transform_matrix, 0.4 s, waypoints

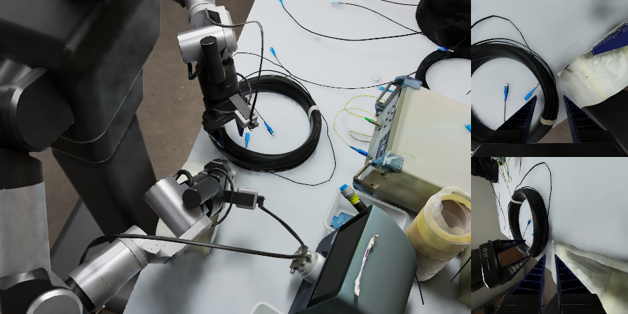R 233 15 89, 15 70 -69, 5 -71 -71, 20. L 207 137 77, 26 -21 -94, -59 -81 2, 58. Camera 407 -479 1004, -16 52 -84, 96 29 0
right matrix: 0.988 0.048 0.150 0.233 -0.073 -0.706 0.704 0.015 0.140 -0.706 -0.694 0.089; gripper: 0.020
left matrix: 0.764 -0.591 0.259 0.207 -0.553 -0.806 -0.211 0.137 0.333 0.018 -0.943 0.077; gripper: 0.058

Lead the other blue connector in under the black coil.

right matrix: 0.988 0.048 0.150 0.233 -0.073 -0.706 0.704 0.015 0.139 -0.706 -0.694 0.089
left matrix: 0.761 -0.591 0.267 0.220 -0.552 -0.806 -0.212 0.138 0.340 0.014 -0.940 0.099; gripper: 0.060
